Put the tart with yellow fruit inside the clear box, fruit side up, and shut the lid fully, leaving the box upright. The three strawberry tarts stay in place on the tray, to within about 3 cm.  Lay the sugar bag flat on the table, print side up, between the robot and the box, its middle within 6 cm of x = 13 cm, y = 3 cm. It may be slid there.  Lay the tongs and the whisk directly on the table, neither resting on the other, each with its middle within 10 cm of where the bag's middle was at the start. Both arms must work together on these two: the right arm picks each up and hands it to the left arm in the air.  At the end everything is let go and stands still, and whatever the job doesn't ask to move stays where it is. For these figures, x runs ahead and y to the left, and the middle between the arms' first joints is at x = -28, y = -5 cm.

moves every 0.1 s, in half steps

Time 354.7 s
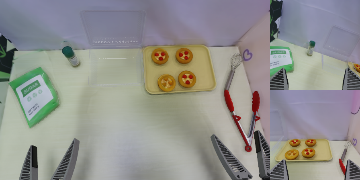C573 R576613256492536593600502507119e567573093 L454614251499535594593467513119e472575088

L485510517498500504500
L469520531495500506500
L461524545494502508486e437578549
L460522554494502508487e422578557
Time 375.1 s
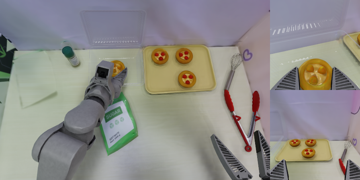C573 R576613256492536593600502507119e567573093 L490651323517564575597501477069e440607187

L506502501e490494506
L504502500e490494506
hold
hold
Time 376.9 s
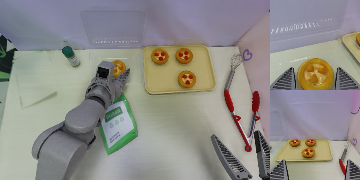C573 R576614256493536593600502507119e567574094 L490650323518563575597500477087e439607187

R513508522497506501500 L499446493513494497500
R515506528497508501493 L502436492514494498500
R515504528498508499493 L500432496513494497500
R511502523498506499500 L498440499510492498500
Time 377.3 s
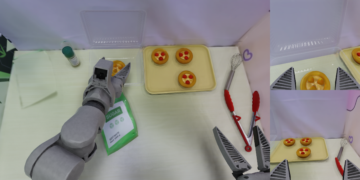C573 R579616261497539592600502502111e567582099 L490636322515556582598500481087e441609183

R514504525498506499491 L498442504510492498479
R517506529497508501491e504546536 L499436511510492498479e511500510
R518508531497510501500e504546540 L497432514509492500491e512496517
R515510532497508501491 L501430521509492500481
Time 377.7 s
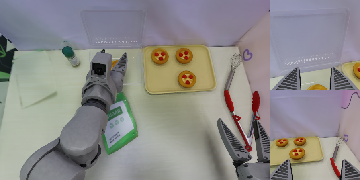C573 R583618266503541591600502496099e567590106 L489624325511550586599501487059e444609185

R514510534497508501491 L505430525507492499480
R518510536497510501500 L502428528507492499491
R511504523497506501500 L502452519504496500500
R512504524498506499492 L499454520504494500479
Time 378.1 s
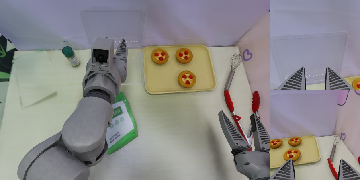C573 R585620271507543590600502491090e565598115 L490612329507546588600500492037e450608191

R519506530498510499492 L495442524504492500479
R520510535497510501500 L497432528505492498491e518480545
R513504522497506501500 L497458519504494500500e501484530
R517506524498508499491 L498462526502496501486
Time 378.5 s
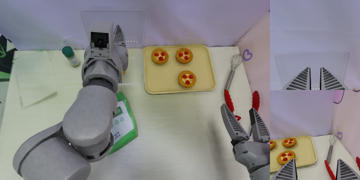C573 R588622276512545588599502485081e563604124 L489602334503544590600500497015e453605198

R524510532496510498491e498530557 L498452539502494501486
R519510534496510500500e499530560 L501450538
R522508540496510500492 L500460545498496499506
R526514547495512502492 L495470554496494500506
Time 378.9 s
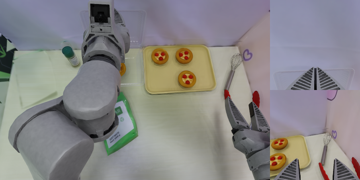C573 R593625283519548585597501478068e561609136 L489594342500544590600500500001e456599206

R517506533497508501500 L497478537497498501506e496466543
R518504531498510499491 L498494526495500502506e486470533
R522510531496512500491 L491506527493498501505
R513508527497508501500 L495504522494498499505
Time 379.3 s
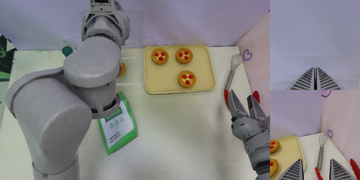C573 R597627289525551583596501471056e558612147 L488593348499547588600500501002e456594213

R513504522500506500492e503508533 L501510512494500499505
R514506521498506499491e507508530 L503516504493502501505
R512502522498506499500 L502518501495502502505
R506502514 L504512500496500500505
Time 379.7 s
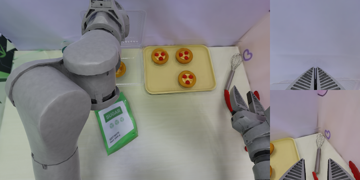C573 R599628293528552581595500467047e558613152 L488596349499551586600500501002e456592215

R505502512 L503512499496500500505
R506504510499502502500 L503510499497500501505e487494504
R506502510 L501510498497500501505e485494504
R504502509497504501500 L495506502497500501505
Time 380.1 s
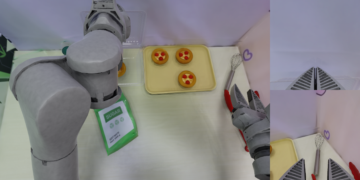C573 R600629294529552580594500466047e558613155 L488597349499552585600500501002e455591216

R504504511 L499506502498500499505
R503502513e515506514 L500508500497500501505
R505502507e520506505 L500506500497500501505
R507498504 L500504500500500500505
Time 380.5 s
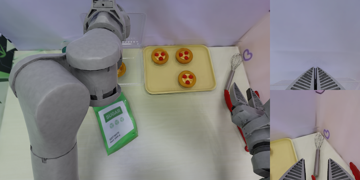C573 R601630296530553579594500465047e559613158 L488598349499553585600500501002e455591216

R502498501 L500504500500500500505
L501502498500500500505
L503500499500500500505
L502500501500500500505
L500502500500502500505
L500502500500500500505
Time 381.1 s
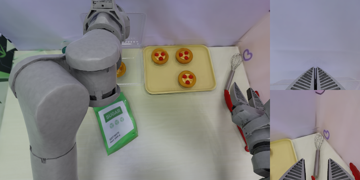C573 R601630296530553580594500465047e559614158 L488598349499553585600500501002e455591216

L500500500500500500505
L503500499500500500505
L500500500500500500505
L500500500500500500505
R502512505500502500500 L500504482502500501505
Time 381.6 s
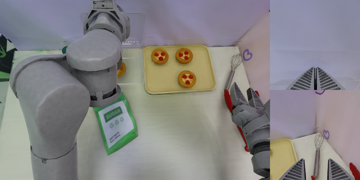C573 R601630296530553580594500465047e559614158 L488598348499553585600500501002e455592215

R505526512500504500500 L503508463504500500505
R504536513 L503518445506500501505
R505538512498504499500 L502526434506500501505
R504540513 L499532430509500500505
